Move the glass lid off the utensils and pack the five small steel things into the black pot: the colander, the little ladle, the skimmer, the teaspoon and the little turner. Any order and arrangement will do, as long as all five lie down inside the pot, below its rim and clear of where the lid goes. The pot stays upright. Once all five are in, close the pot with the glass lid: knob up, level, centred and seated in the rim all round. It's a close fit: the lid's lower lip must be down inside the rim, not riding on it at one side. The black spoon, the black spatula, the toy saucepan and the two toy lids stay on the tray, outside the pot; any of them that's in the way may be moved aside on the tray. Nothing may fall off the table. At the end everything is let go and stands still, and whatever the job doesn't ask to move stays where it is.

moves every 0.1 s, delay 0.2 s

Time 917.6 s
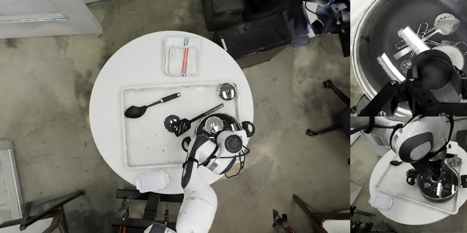C587 R558845241503600504418500557046e501716156

R500505502
R499504502
R499504501
R499504501
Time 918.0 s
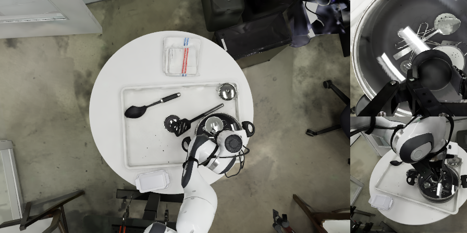C587 R559846241503600504418500557046e501716157

R499504501
R499503501
R500503500
R500502500
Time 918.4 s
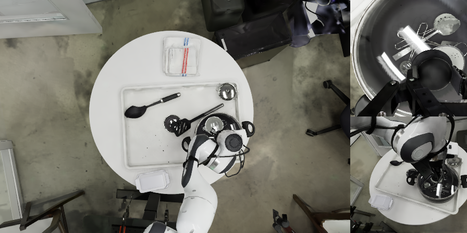C587 R558846241502600503418500557046e501717157

hold
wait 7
R500502500500500500523
R500502500500500500523
R500496500500500500523
